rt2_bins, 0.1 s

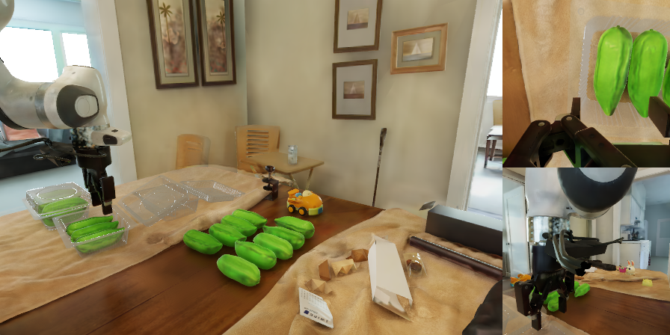R 413 381 124, 0 3 -100, -6 100 3, 69. Camera 201 -448 435, 64 72 -27, 75 -66 -2

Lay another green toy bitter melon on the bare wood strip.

0 127 130 128 128 128 125 54
